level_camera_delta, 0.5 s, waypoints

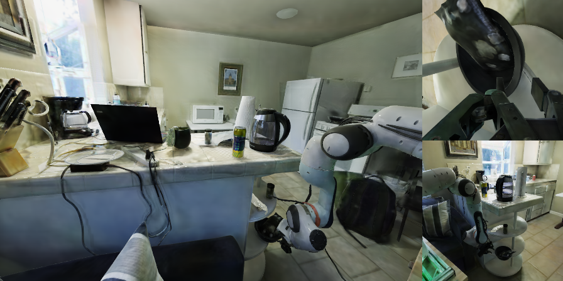R 410 757 711, -5 72 69, 2 69 -72, 37. Camera 293, 1 28 96, 100 -4 0

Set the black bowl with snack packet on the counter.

R500565547500499498501
